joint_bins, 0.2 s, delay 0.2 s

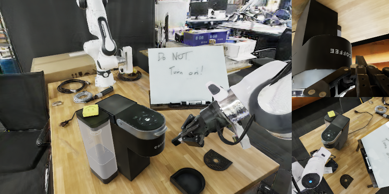R joints -106 41 86 -170 -8 195 -62, 449 38 273, 57 46 -68, -63 78 -1, 0. Camera 217 403 669, 61 -63 -48, -73 -68 -4

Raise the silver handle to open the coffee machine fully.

129 126 133 133 130 123 131 0
